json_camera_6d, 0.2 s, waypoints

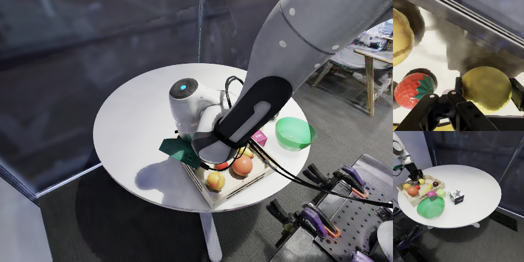R 7 90 734, 11 55 83, -85 -39 37, 60. Camera 613, 2 -71 -70
{"arm": {"position": [0.007, 0.090, 0.734], "rotation": [-0.523, 0.737, -0.428, -0.846, -0.386, 0.368], "gripper": 0.060}}

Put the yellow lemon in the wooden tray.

{"arm": {"position": [0.008, 0.092, 0.736], "rotation": [-0.520, 0.740, -0.427, -0.848, -0.384, 0.367], "gripper": 0.025}}
